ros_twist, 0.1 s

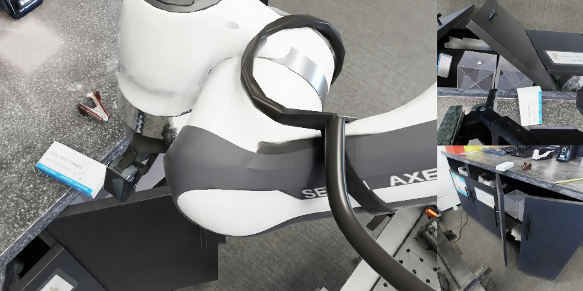R 621 222 162, 18 8 -98, -16 99 6, 85. Camera 364 362 719, 33 -35 -88, -73 -68 0

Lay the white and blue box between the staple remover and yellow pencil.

twist: {linear: {x: 0.212, y: 0.080, z: -0.142}, angular: {x: -0.03, y: -0.27, z: 0.19}}
gripper: {position: 0.085}
